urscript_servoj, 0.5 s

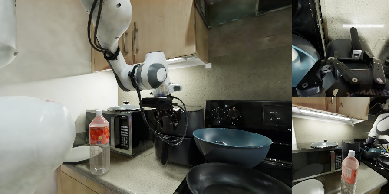R joints 37 -3 -41 -134 -3 153 3, 589 -41 173, 36 -2 -93, 7 100 1, 64. Camera -39 -291 316, 86 51 0, 51 -86 -1
servoj([0.6490, -0.0586, -0.7216, -2.3366, -0.0498, 2.6634, 0.0586])
rq_move(71)

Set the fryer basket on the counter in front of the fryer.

servoj([0.6698, 0.0726, -0.6849, -2.2472, 0.0350, 2.6337, 0.0946])
rq_move(83)
